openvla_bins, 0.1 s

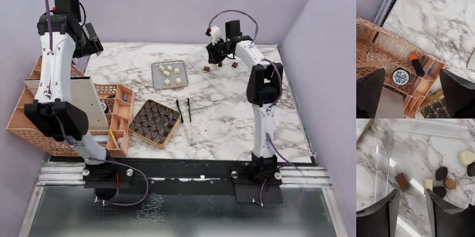R 179 -316 1030, -48 -15 87, 70 -66 28, 38. L -354 -238 750, -33 -12 94, 87 -44 25, 86. Camera 839, 0 -48 -88

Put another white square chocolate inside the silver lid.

131 123 132 129 128 129 115 128 128 128 128 128 128 253
